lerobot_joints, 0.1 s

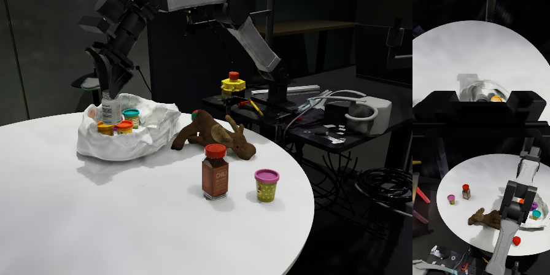R joints -4 134 128 -43 -8 -9, 580 -20 162, 65 10 -75, 15 -99 0, 36. Camera 918 874 414, -54 -76 -37, -82 58 0
{"j1.pos": -3.6, "j2.pos": 133.8, "j3.pos": 127.8, "j4.pos": -43.0, "j5.pos": -8.0, "j6.pos": -9.1, "grip.pos": 49}

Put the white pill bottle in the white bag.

{"j1.pos": -3.4, "j2.pos": 135.5, "j3.pos": 119.3, "j4.pos": -32.9, "j5.pos": -8.9, "j6.pos": -10.7, "grip.pos": 0}
